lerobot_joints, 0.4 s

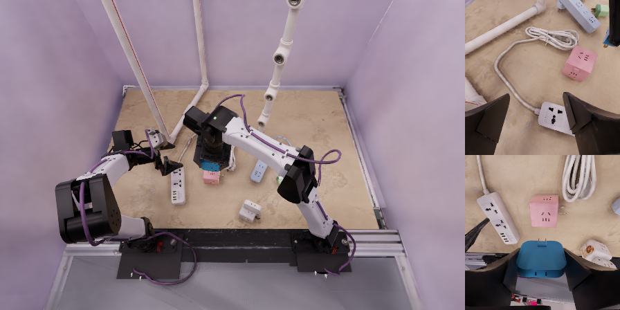R joints 56 127 129 -81 4 62, 239 84 150, 15 12 -98, -10 -99 -14, 65. L joints 14 83 39 -15 68 56, 303 224 103, 40 -86 -33, -91 -42 0, 87. Camera -108 10 855, 48 0 -88, 0 -100 0
{"right_j1.pos": 55.6, "right_j2.pos": 127.1, "right_j3.pos": 129.0, "right_j4.pos": -80.6, "right_j5.pos": 3.9, "right_j6.pos": 61.9, "right_grip.pos": 73, "left_j1.pos": 13.5, "left_j2.pos": 82.6, "left_j3.pos": 39.3, "left_j4.pos": -14.8, "left_j5.pos": 68.4, "left_j6.pos": 56.4, "left_grip.pos": 99}

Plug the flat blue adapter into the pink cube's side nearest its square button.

{"right_j1.pos": 57.5, "right_j2.pos": 131.7, "right_j3.pos": 132.9, "right_j4.pos": -82.9, "right_j5.pos": 11.0, "right_j6.pos": 62.2, "right_grip.pos": 26, "left_j1.pos": 13.6, "left_j2.pos": 82.5, "left_j3.pos": 38.8, "left_j4.pos": -13.7, "left_j5.pos": 69.7, "left_j6.pos": 55.5, "left_grip.pos": 100}
